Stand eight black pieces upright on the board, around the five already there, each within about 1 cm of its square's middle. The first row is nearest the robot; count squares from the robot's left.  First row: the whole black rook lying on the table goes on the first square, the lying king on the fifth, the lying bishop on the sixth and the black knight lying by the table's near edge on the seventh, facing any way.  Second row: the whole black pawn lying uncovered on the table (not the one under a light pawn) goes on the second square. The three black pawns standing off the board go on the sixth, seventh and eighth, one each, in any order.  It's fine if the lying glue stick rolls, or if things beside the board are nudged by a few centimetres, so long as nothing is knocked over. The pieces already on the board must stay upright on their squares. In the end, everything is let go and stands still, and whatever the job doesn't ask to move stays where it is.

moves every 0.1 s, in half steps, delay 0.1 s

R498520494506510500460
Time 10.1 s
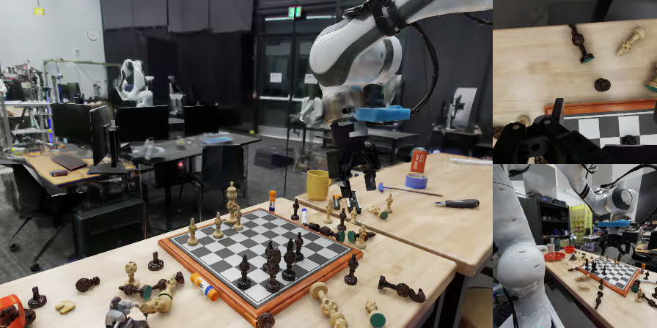C514 R565559405521594472420500441083e599459320

R496540486514522502460
R494552482522534502460
R496554476526542504468
R498544472528546506478
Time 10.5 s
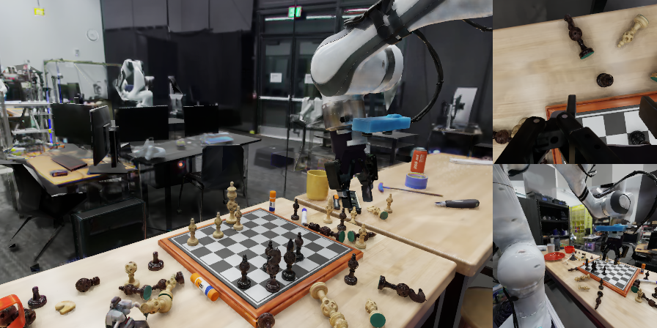C514 R564564405519595475414504449056e599459319

R500536470528548508487
R500532470528550510500
R498532472528550512500
R498534472528550514500
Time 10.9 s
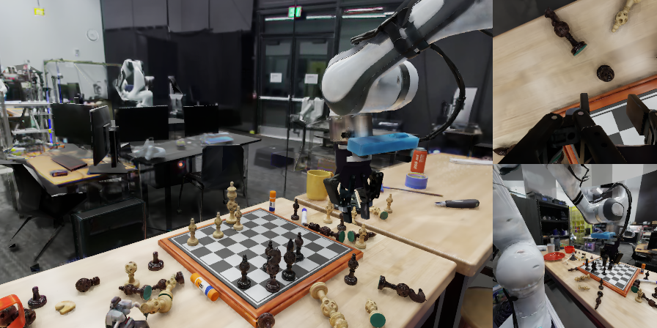C514 R563571404513598484405508470038e602459313

R498534472526548514500
R500524474520538512500
R500520476514530510500
R498514480512522508500
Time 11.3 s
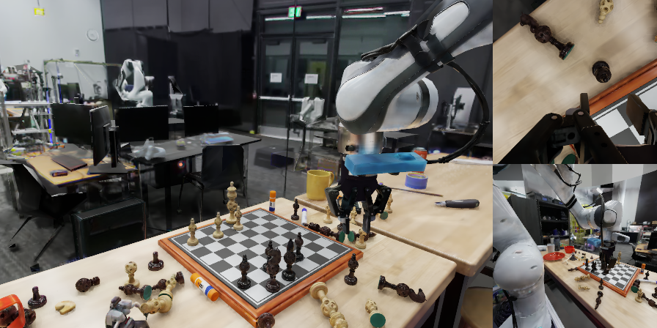C514 R563577401506600493401505491038e604460307

R498514484510520508500
R498514484508518508500
R498514484508518508500
R500514486508516508500
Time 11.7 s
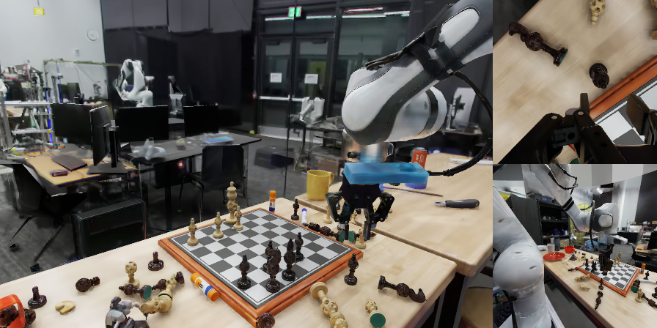C514 R562580400503600496400503500038e605460305

R500510486508514506500
R500504488506510504500
R500498490504508504500
R500494492504506504500
